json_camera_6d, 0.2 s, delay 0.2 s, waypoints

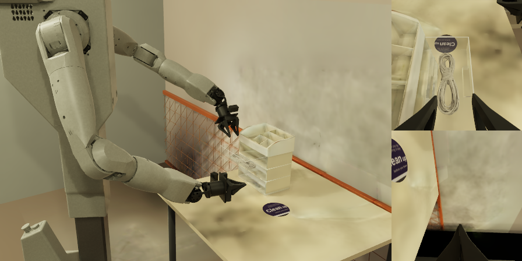R 186 213 1622, 95 -10 30, 0 -94 -34, 0. L 176 17 1931, 34 85 -39, -89 16 -43, 44. Base. Camera 943, 0 -94 -34
{"right": {"position": [0.186, 0.213, 1.622], "rotation": [-0.312, -0.319, 0.895, 0.002, -0.942, -0.335], "gripper": 0.000}, "left": {"position": [0.176, 0.017, 1.931], "rotation": [0.307, -0.496, -0.812, -0.887, 0.160, -0.433], "gripper": 0.044}, "base": [0.000, 0.000, 0.000]}

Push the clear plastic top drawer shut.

{"right": {"position": [0.176, 0.195, 1.669], "rotation": [-0.278, -0.324, 0.904, 0.001, -0.941, -0.337], "gripper": 0.001}, "left": {"position": [0.180, -0.002, 1.943], "rotation": [0.315, -0.502, -0.805, -0.881, 0.161, -0.445], "gripper": 0.045}, "base": [0.000, 0.000, 0.000]}
